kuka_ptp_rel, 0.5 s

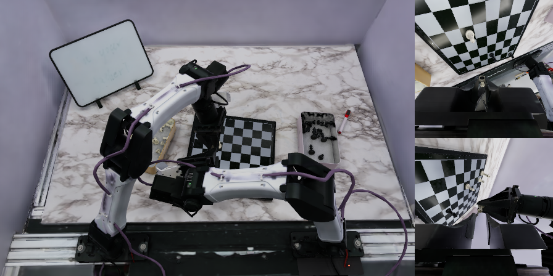R joints 78 115 84 -49 61 -25, 226 21 133, 86 -11 -49, 50 19 84, 29. L joints -38 123 110 -75 22 -22, 265 12 118, -21 -31 -93, -22 -91 35, 17. Camera -169 45 953, 48 -1 -88, -2 -100 1

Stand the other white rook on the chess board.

R: PTP_REL {A1 -1.46, A2 1.83, A3 1.69, A4 -0.89, A5 -0.10, A6 0.64}
R: GRIP(28.1)
L: PTP_REL {A1 0.07, A2 -0.12, A3 -0.07, A4 0.10, A5 -0.13, A6 0.16}
L: GRIP(0.0)
